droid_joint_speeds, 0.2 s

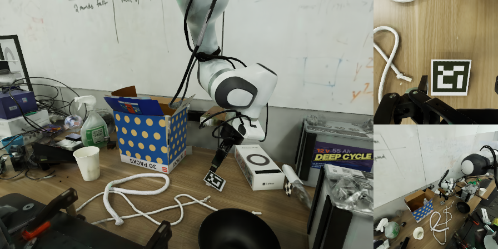R joints -7 47 -6 -105 42 140 42, 584 -72 79, 0 38 -92, 100 1 0, 83. Camera -5 -249 451, 84 41 -35, 43 -90 -2

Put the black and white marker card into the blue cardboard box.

[0.01, 0.15, 0.09, 0.00, 0.08, 0.19, -0.01, 0.00]
